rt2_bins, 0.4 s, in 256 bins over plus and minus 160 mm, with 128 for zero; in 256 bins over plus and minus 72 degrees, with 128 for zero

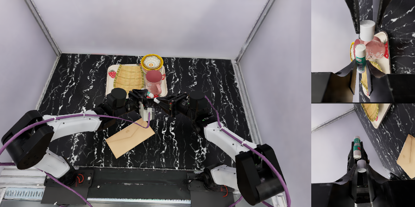R 305 -76 181, 65 68 -35, -43 -6 -90, 18. L 346 -10 170, 58 -76 -29, -45 0 -89, 19. Camera -128 -50 870, 52 -1 -86, 3 -100 2

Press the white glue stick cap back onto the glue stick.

0 128 128 128 128 128 128 255 128 129 127 128 128 128 255
